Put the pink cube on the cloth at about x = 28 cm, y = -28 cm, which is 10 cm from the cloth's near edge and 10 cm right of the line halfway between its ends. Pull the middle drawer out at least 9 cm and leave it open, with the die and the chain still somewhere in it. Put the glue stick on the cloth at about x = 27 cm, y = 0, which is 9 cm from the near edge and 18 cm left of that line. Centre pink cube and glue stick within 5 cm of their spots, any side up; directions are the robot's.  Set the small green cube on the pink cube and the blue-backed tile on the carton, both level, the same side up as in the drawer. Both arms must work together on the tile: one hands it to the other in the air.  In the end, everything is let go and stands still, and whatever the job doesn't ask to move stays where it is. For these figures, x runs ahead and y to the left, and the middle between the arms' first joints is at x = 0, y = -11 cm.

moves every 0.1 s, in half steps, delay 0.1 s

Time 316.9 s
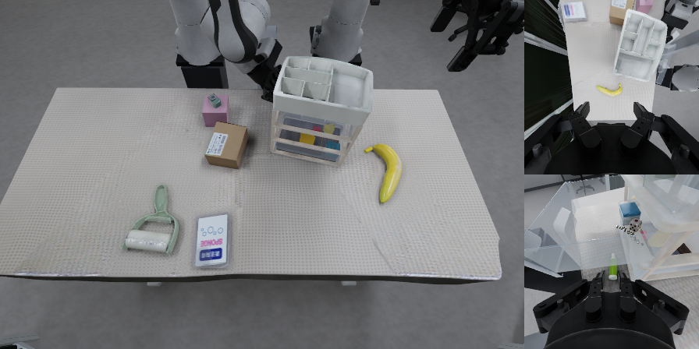C563 R523660402567571481466507406027e462505429 L571567341500600499503501600085e570496461

R502492500
R500494500
R498494500
R498494498
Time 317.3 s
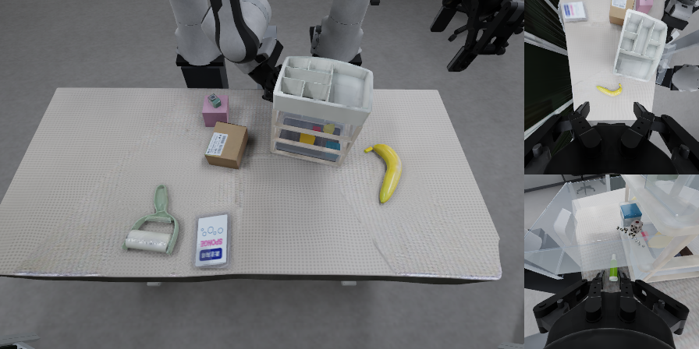C563 R524659402568571481466508406027e463505429 L571567341500600499503501600085e570496461

R498494498
R496494500
R496496500
R496496502
R496498504
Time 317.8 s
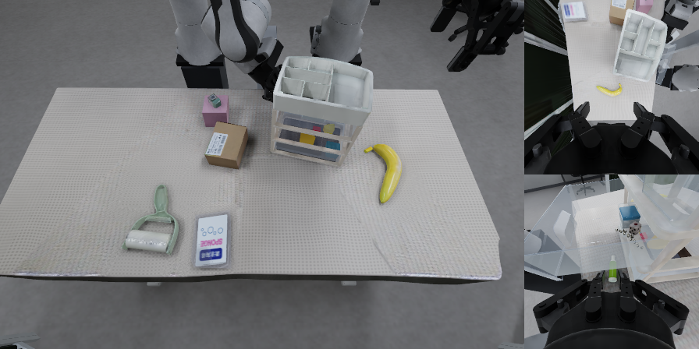C563 R524659402568571481466507406027e463505430 L571567341500600499503501600085e570496461

R488496506
R482490508
R476488506496492500500
R472484504490486502500
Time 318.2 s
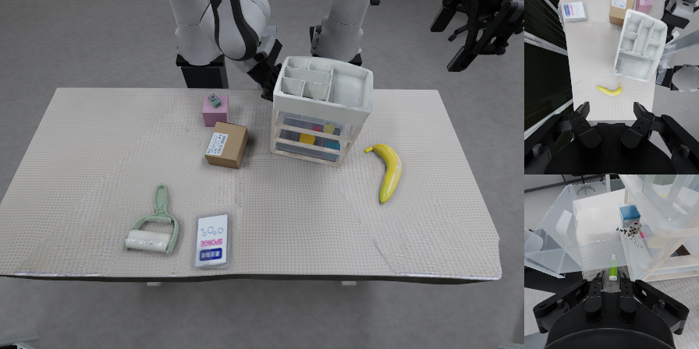C563 R523658403568571482467507406027e462504431 L571567341500600499503501600085e570496461

R470484496480468502500
R468486490472456504500
R468486486466444505500
R466488487460438503500
